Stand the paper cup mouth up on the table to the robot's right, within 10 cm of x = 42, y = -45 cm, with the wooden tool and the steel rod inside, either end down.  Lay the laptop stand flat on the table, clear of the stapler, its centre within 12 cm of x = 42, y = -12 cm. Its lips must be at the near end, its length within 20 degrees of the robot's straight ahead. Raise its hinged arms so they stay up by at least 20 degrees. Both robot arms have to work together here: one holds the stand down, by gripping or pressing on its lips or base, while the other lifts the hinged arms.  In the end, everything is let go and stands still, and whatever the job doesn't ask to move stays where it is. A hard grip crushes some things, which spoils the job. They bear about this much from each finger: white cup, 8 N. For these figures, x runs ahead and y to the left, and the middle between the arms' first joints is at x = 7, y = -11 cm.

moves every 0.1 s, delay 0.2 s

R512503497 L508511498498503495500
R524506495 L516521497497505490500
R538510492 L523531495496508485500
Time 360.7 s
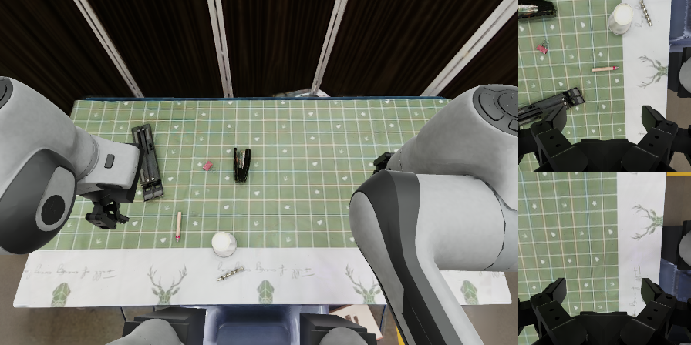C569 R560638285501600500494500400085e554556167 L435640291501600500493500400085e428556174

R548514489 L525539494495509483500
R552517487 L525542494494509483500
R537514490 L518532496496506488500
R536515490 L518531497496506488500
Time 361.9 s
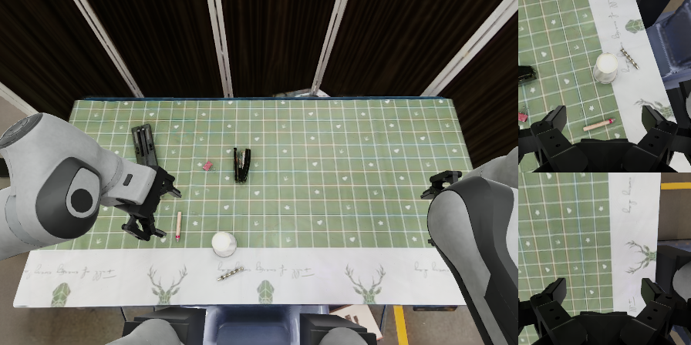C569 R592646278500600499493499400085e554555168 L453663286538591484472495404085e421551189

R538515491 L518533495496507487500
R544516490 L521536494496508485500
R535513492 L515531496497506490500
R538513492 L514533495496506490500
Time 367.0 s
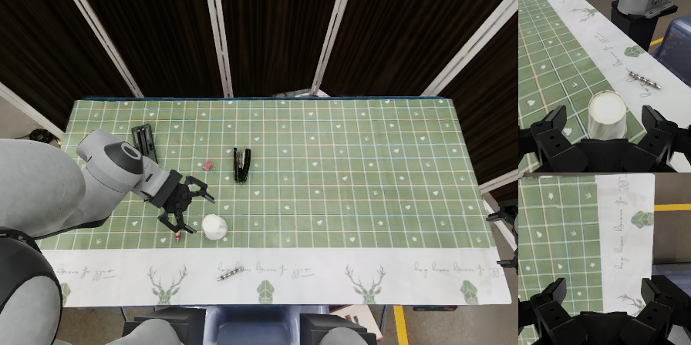C569 R630657269500600500494500400085e560550183 L465690291567564462449501414085e436555243

hold
hold
hold
hold
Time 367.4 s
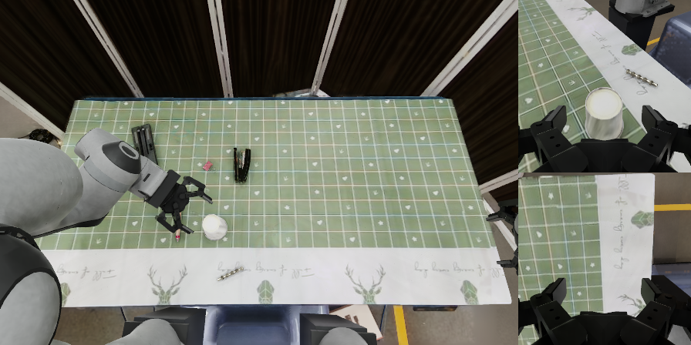C569 R630657269500600500494500400085e560550183 L464690291566564461449500414085e435555243

hold
hold
hold
hold
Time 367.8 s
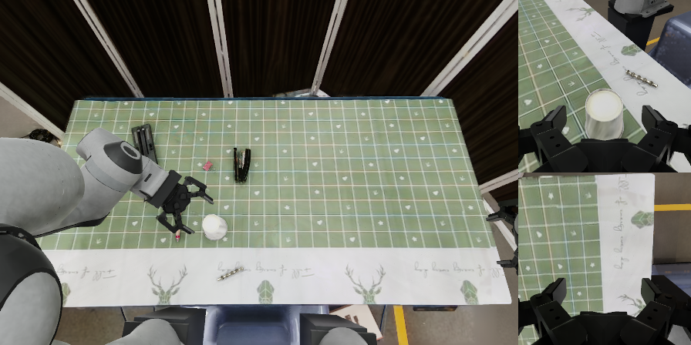C569 R630657269500600500494500400085e560550183 L464691291566564461448500414085e436555244

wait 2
L506506497
L513512493
L522521488
L530529484
L523526487
L520525487
L516523490502498502500
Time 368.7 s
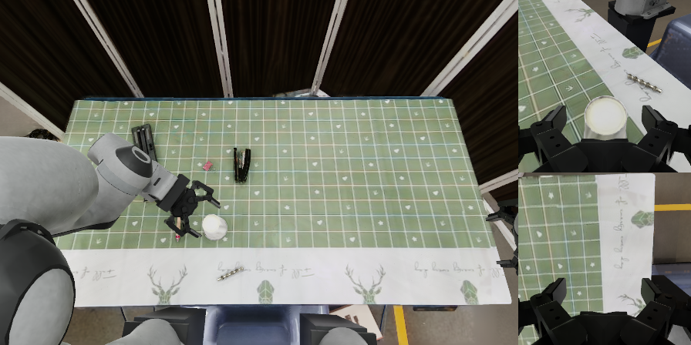C569 R630657269500600500494500400085e560550182 L471695287566563459448499415085e438556246

L514519492503498501500
L512517493503498501500
L508512495503498501500
L504509497503499501500
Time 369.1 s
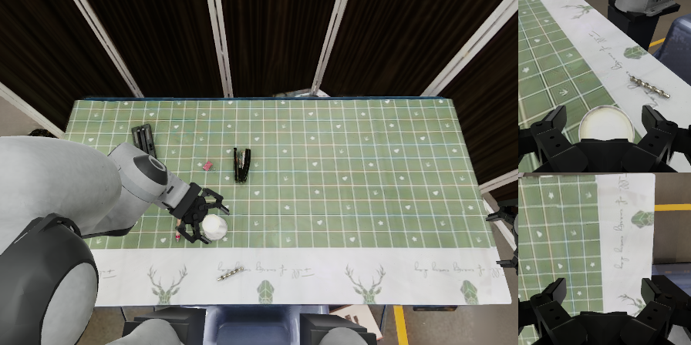C569 R630657269500600500494500400085e560550182 L476700284566563458448498415085e441558249

L501506499503499501500
L500505499503498501500
L500504500503498501500
L500504500503498501500
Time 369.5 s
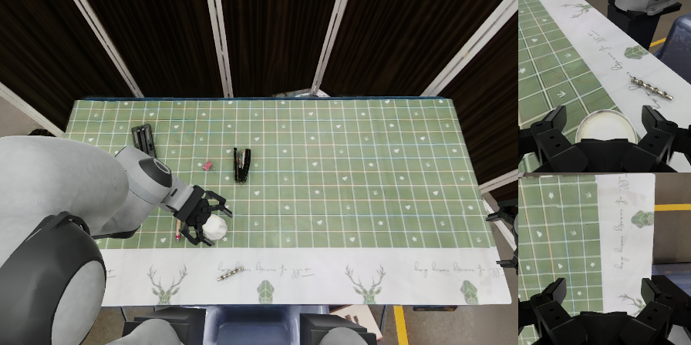C569 R630657269500600500494500400085e560550182 L476701284566562458448498415085e442559249

L500503499502499501464
L501502498502500501464
L501500499501500501469
L500499500501500500479
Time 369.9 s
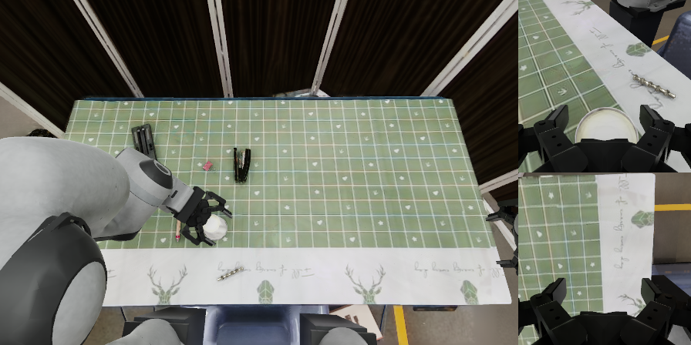C569 R630657269500600500494500400085e560550182 L476703284566564460449499414071e442559249

L499498500500499500488
L499498500
L499498500
L500498500
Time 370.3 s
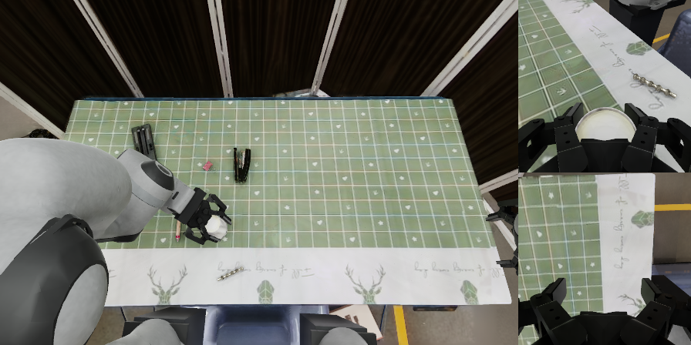C569 R630657269500600500494500400085e560550182 L477703284566564461449499414049e443559249

L500498500
L500498500
L501498500
L501498500
hold
L502491500501500502500
L503483500501500504500
L506476500503498510500
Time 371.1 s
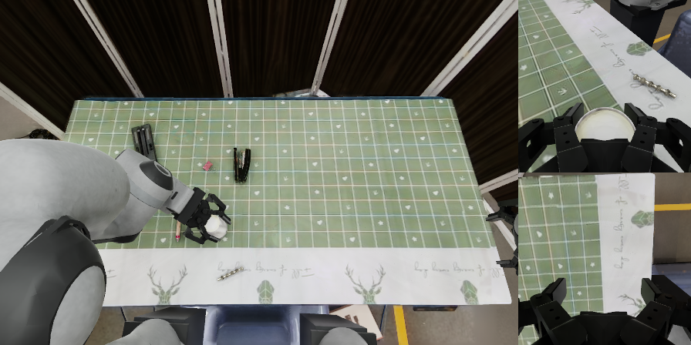C569 R630657269500600500494500400085e560550182 L477702284566564461449500414049e442557247

L508471500505498515500
L511468499507497518500
L513467498508497519500
L509475496506497514500
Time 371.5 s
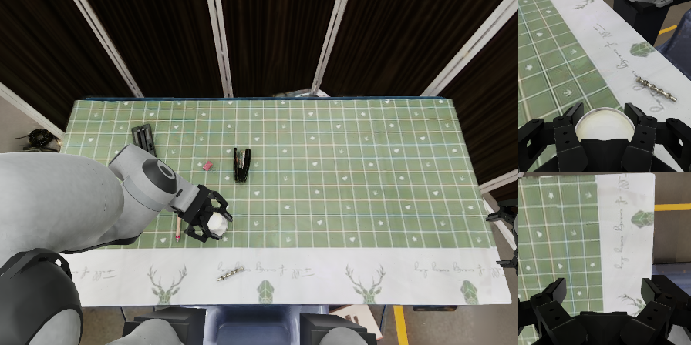C569 R630657269500600500494500400085e560550182 L479697285559573466451498413049e440554238

L504484495503498509500
L497494496501499505500
L494501497500500503500
L494503499499500503500
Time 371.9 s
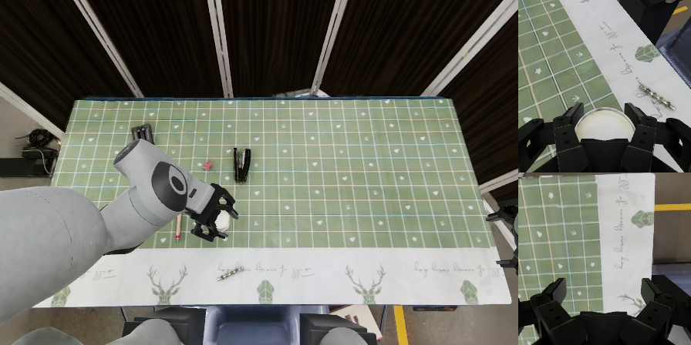C569 R630657269500600500494500400085e560550182 L482689285552580471454499411049e436549227

L495503500
L496502501
L498501502
L499501502
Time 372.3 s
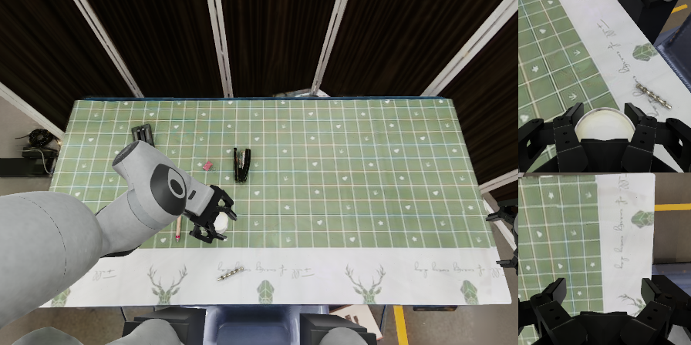C569 R630657269500600500494500400085e560550182 L481690284550581471454497411049e435549226

hold
hold
L501501502
L501501502
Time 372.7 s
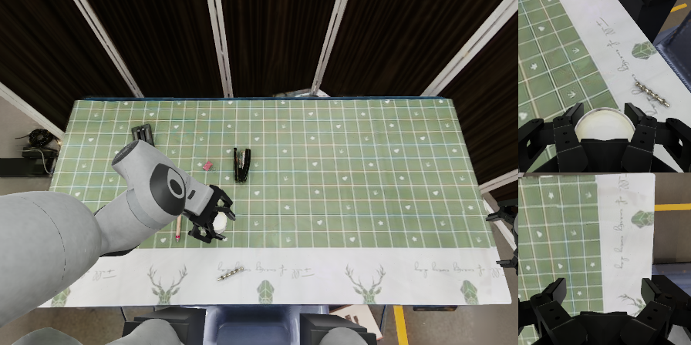C569 R630657269500600500494500400085e560550182 L481690284550582471454497411049e435549226

L501501502
hold
hold
hold
hold
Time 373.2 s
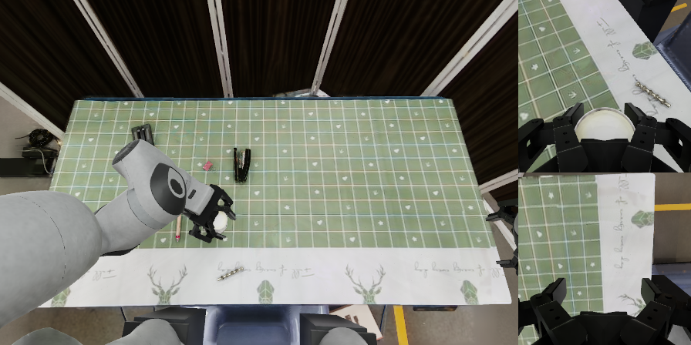C569 R630657269500600500494500400085e560550182 L481690284550582471454497411049e435549226

hold
hold
hold
hold
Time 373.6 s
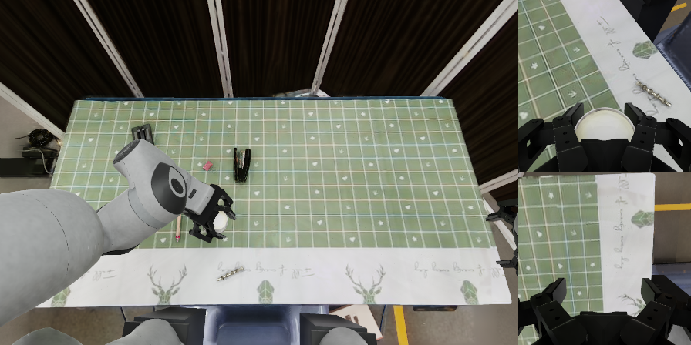C569 R630657269500600500494500400085e560550182 L481691284550582471454496411049e436549227

hold
L510500501503499506500
L520502502506498512500
L530503502508497519500
L537503501510497522500
L538501501511496523500
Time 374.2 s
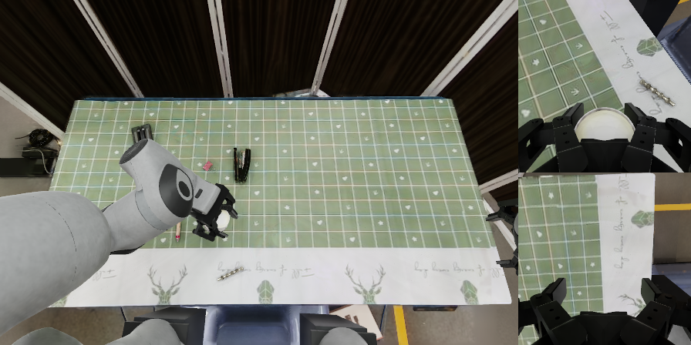C569 R630657269500600500494500400085e560550182 L484692286542587475456495411049e437549226

L537501503511495522500
L535502505511494522500
L534504507511494522500
L534508508511494522500
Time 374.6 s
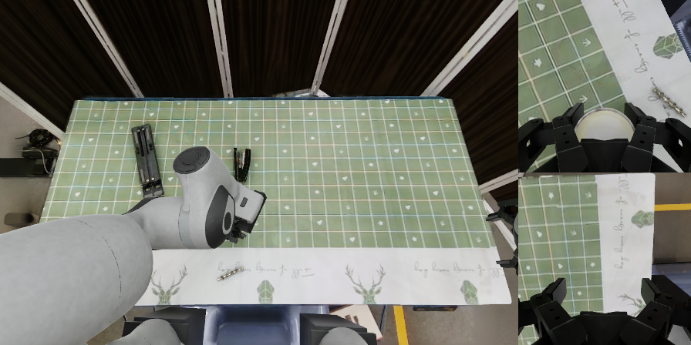C569 R630657269500600500494500400085e560550182 L496692285519597485459494409049e442550225

L536511509511494522500
L539516510511494522500
L540519509510494522500
L539526509508493521500
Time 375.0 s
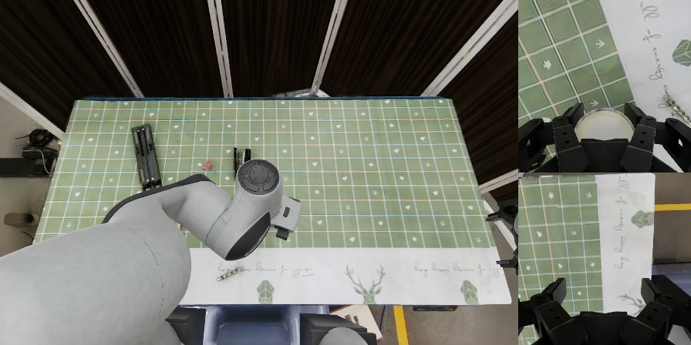C569 R630657269500600500494500400085e560550182 L506694287497600498465497407049e449552228

L538532510507493520500
L533532510506494517500
L525536511506496517500
L518536511506497516500
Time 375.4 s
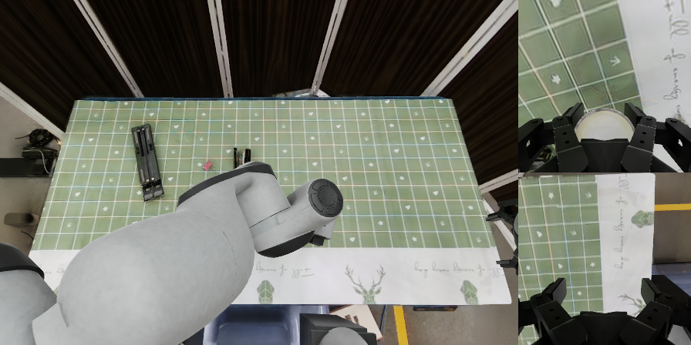C569 R630657269500600500494500400085e560550182 L518701287478597505470498405049e462558234

L510527511505497512500
L505521510504498510500
L501515510504499509500
L498507509503499507500
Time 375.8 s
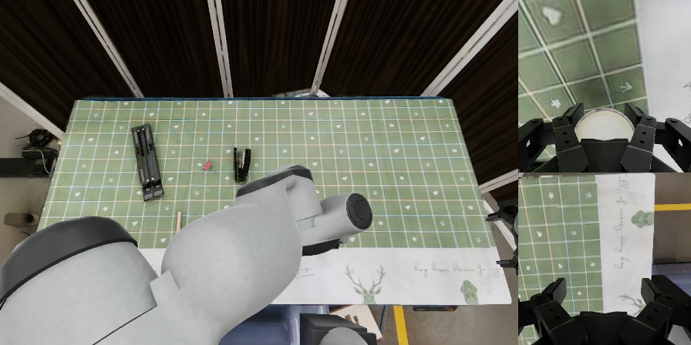C569 R630657269500600500494500400085e560550182 L523711287466594508472499404049e473566239

L498502508503499505500
L498498506502500504500
L497497506502500503500
L497496505502500503500
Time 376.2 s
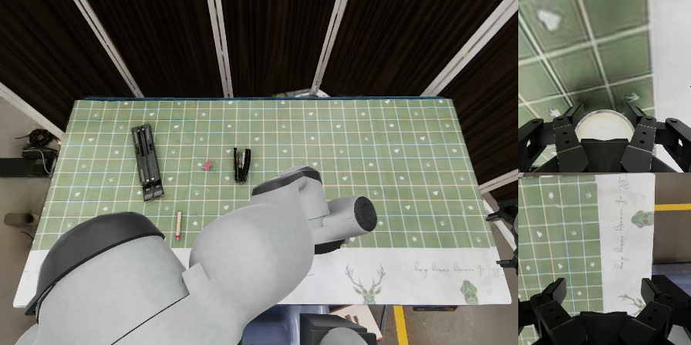C569 R630657269500600500494500400085e560550182 L523714288463592509473498404049e477569241

L497496505502500502500
L499496504502500502536
L500497502501500501536
L500498500501500501532
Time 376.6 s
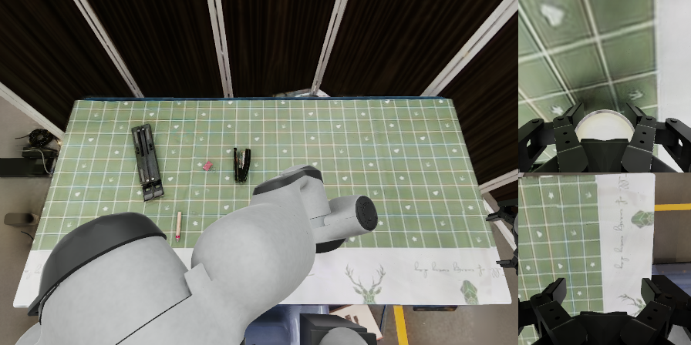C569 R630657269500600500494500400085e560550182 L522713289461592510473499404053e477569240

L500500500500500500523
L499500500500500500513
hold
hold
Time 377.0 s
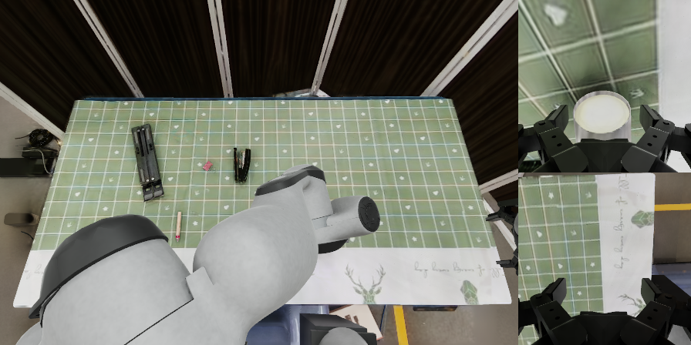C569 R630657269500600500494500400085e560550182 L523713290460591511473500404085e477569240

hold
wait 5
L499500499498500492500
L497500500495500484500
L496499499493500476500
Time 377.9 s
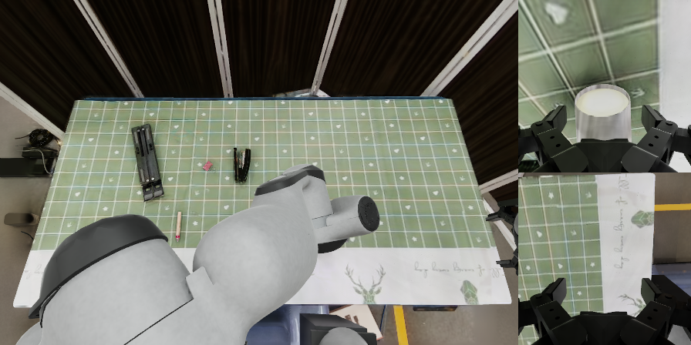C569 R630657269500600500494500400085e560550182 L522713290461591511473500404084e476569241

L492495498491500472500
L490490497492500471500
L491487496492501471500
L492487494493501471500
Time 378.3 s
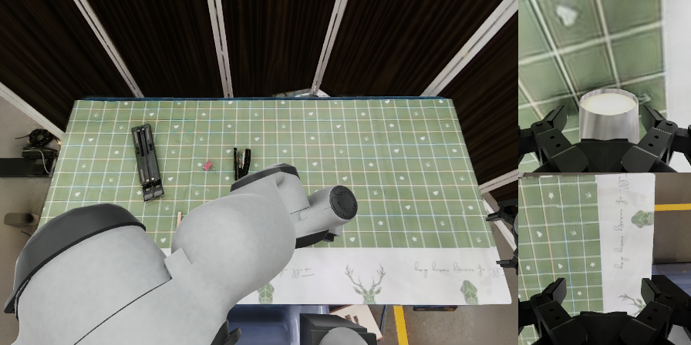C569 R630657269500600500494500400085e560550182 L522715291483598504474499403084e470567244

L493488494494501471500
L493490496495501471500
L491491499496501472500
L490493501496501472500
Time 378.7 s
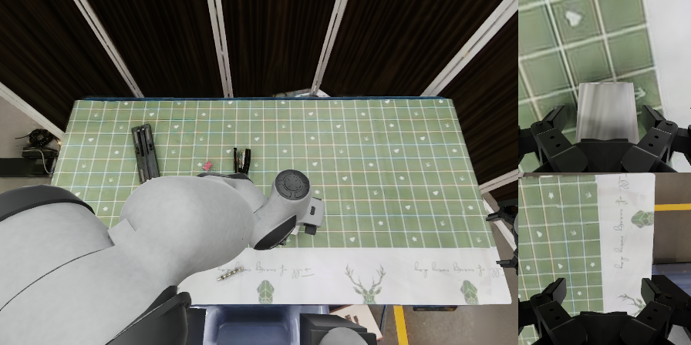C569 R630657269500600500494500400085e560550182 L522714290511599493474497403084e458564250

L491497503496501473500
L493501504496500472500
L497504503495500471500
L500505503495499470500
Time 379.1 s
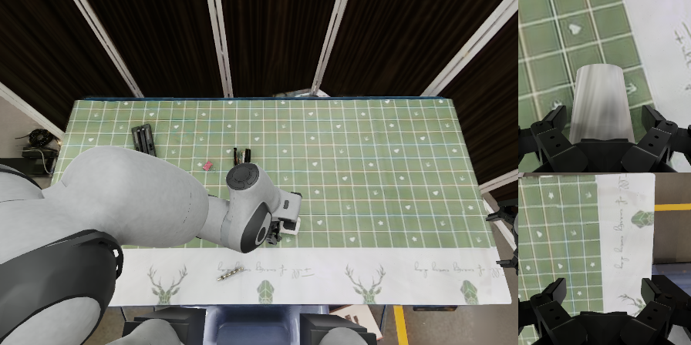C569 R630657269500600500494500400085e560550182 L518711290536593487473497404084e440567260

L503505502494498469500
L505504501494498468500
L506502500494498467500
L508500500497498475500
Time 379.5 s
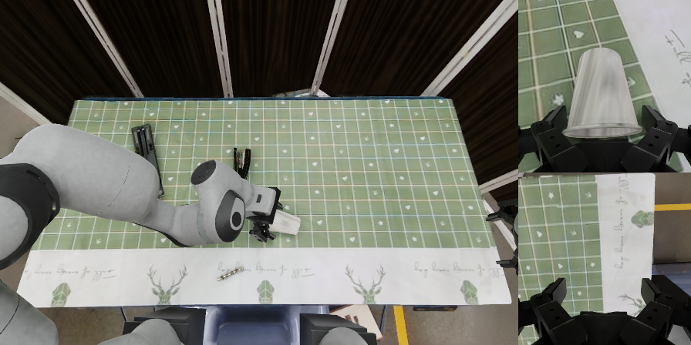C569 R630657269500600500494500400085e560550182 L516713291558579480472496404084e415580271

L510498500499499482500
L511496500501500489500
L510495501502500494500
L507495501502500497500
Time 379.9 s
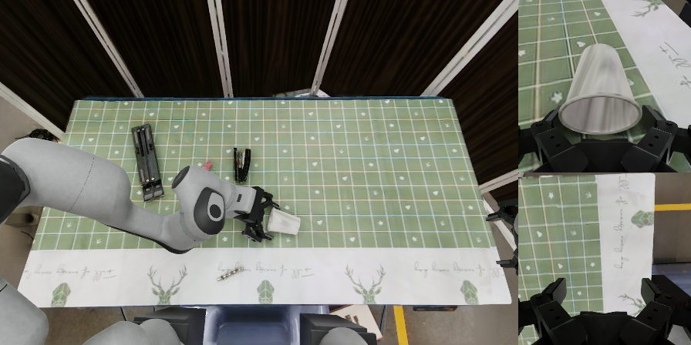C569 R630657269500600500494500400085e560550182 L516714290572566478474497404084e398594276

L504497502
hold
hold
L498502500
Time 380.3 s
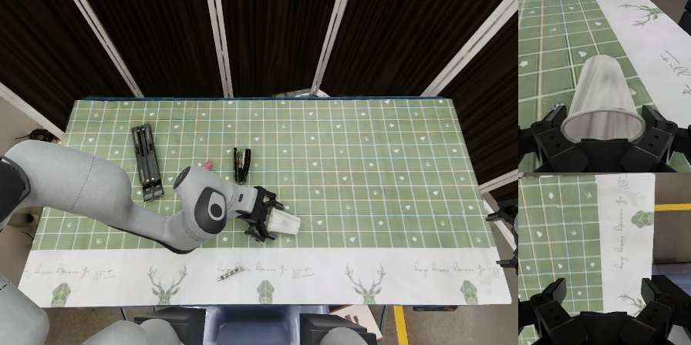C569 R630657269500600500494500400085e560550182 L518712291573564479473499404084e397597276

L498501499
L498501499
L498501498
L498501498
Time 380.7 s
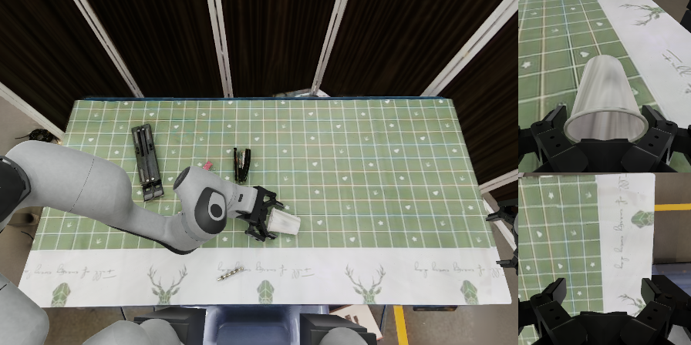C569 R630657269500600500494500400085e560550182 L518712291574564479473500404084e396597276

L499501498
L499501498
hold
hold
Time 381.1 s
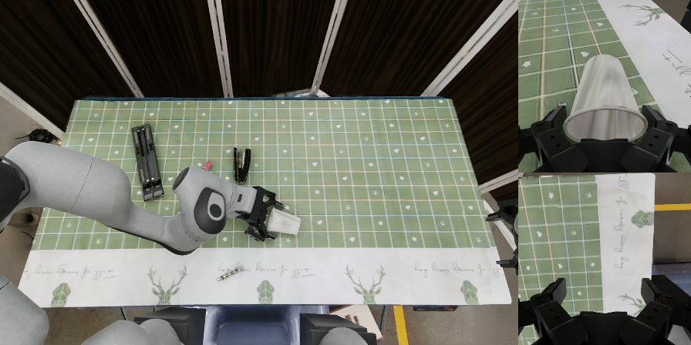C569 R630657269500600500494500400085e560550182 L518712291574564479474500404084e396598276

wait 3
L503500500
L506500499
L506500499
L506500499
L505500500
L504500500
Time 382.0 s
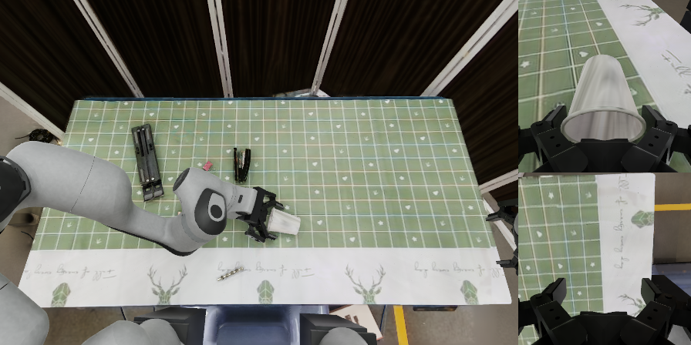C569 R630657269500600500494500400085e560550182 L518713291574564479474500404084e396598276

L503500501
L503500502
L502500502500499500485
L501500502500499500485
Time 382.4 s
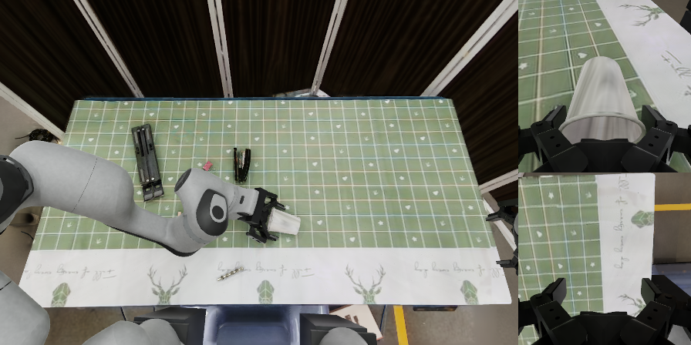C569 R630657269500600500494500400085e560550182 L519713290574564479473500404084e397598277

L501499502500499500489
hold
hold
hold
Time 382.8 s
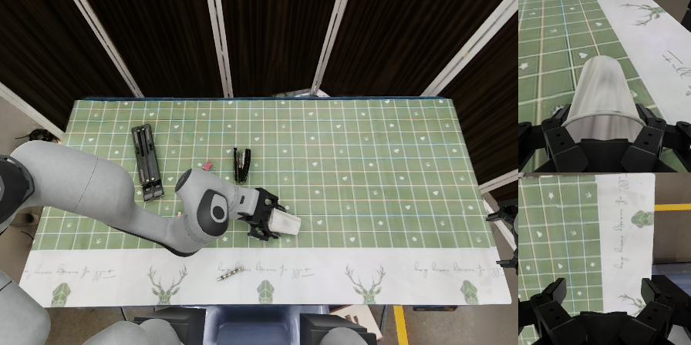C569 R630657269500600500494500400085e560550182 L519713290574564480474500404069e397598277

hold
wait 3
L502488500498498502500
L504477500496495504500
L507468500493490508500
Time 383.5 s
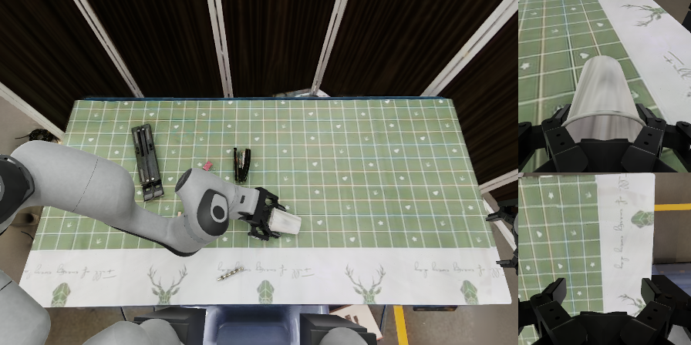C569 R630657269500600500494500400085e560550182 L520712291574564480475499403069e398597277

L505465499491487512500
L503465496489485516500
L501468494488484519500
L496480493492489517500
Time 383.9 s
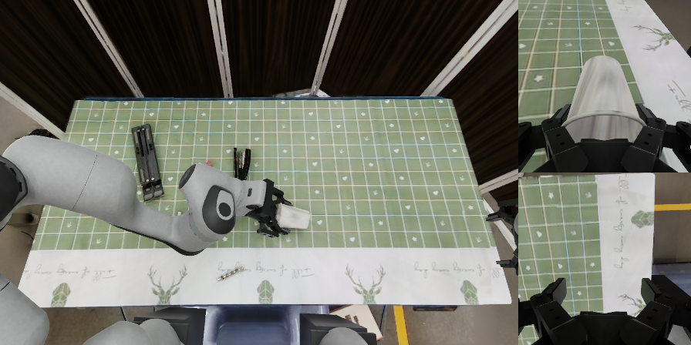C569 R630657269500600500494500400085e560550182 L526701292575564483488488401069e402590275

L490492494497495513500
L486501494499499510500
L484505495499500507500
L486505495499501505500
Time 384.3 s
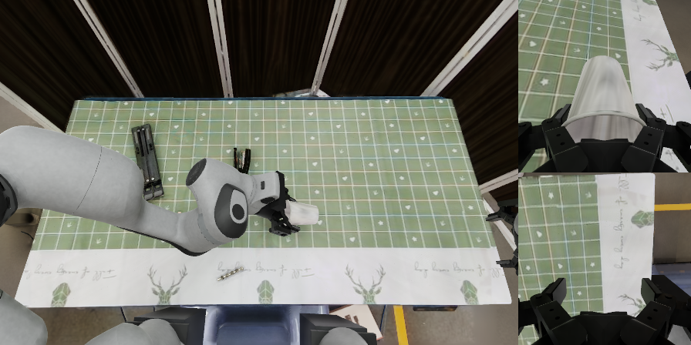C569 R630657269500600500494500400085e560550182 L528695292569571486500481402069e409579270

L488505494499502504500
L489504495499502503500
L492502497
L495500499
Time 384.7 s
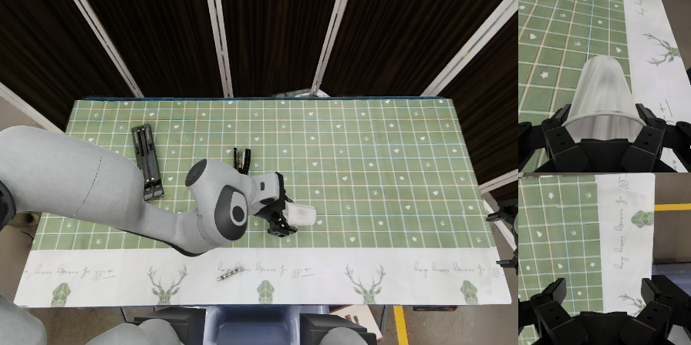C569 R630657269500600500494500400085e560550182 L526696291567573486500480402069e411576268

hold
hold
L502499500
L502499499
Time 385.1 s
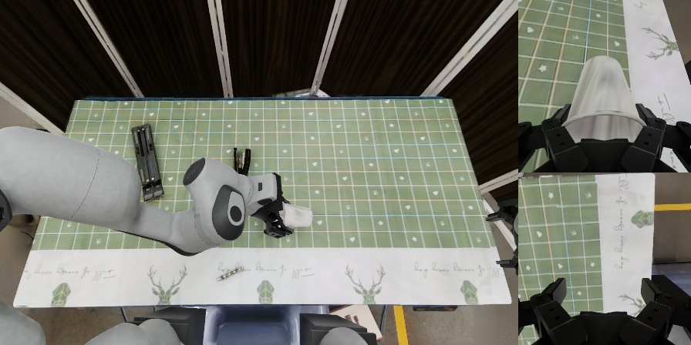C569 R630657269500600500494500400085e560550182 L524697291565574485500480402069e411574267

L503499499
L503499499
L503499500
L503499500
L503499500
L502499500
L502500500
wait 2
L508499500496494503500
L514498500492488508500
L520497500489484512500
L522496503489482515500
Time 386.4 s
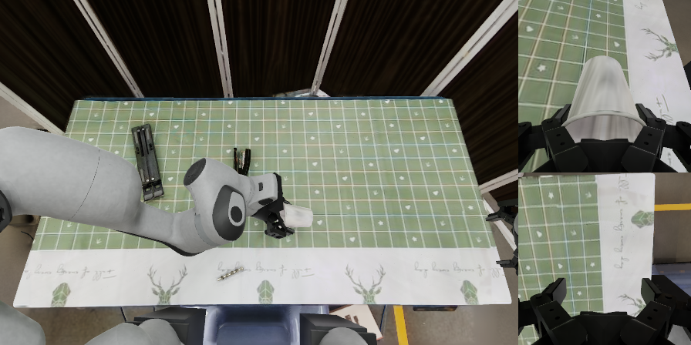C569 R630657269500600500494500400085e560550182 L526696290565574484505475403069e415573267

L521496506490481518500
L518494508490481519500
L517492509490481519500
L516489511490481518500
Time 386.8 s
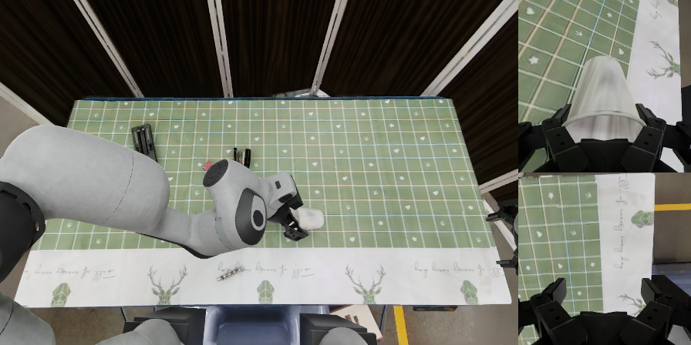C569 R630657269500600500494500400085e560550182 L534697287558580484526463411069e428568263

L516487511490480517500
L517486510489480516500
L517486509489480516500
L518487509489481516500
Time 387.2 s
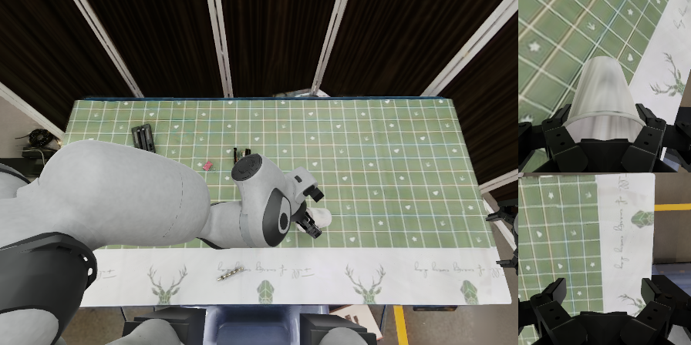C569 R630657269500600500494500400085e560550182 L540696287547586482550457425069e444563255

L518488508489481516500
L520489508489481515500
L521490508488481515500
L522490508488481515500
